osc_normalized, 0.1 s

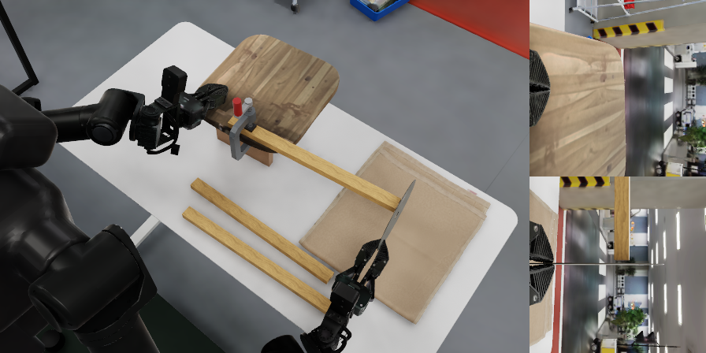R 516 -452 135, 99 11 3, 11 -99 0, 2. L 590 76 210, 94 0 -33, 0 -100 1, 0. Camera -68 -611 1270, 41 35 -84, 64 -77 -1

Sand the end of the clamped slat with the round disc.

[0.000, 0.008, 0.031, 0.000, 0.000, 0.000, 1.00, 0.000, 0.000, 0.000, 0.000, 0.000, 0.000, 1.00]
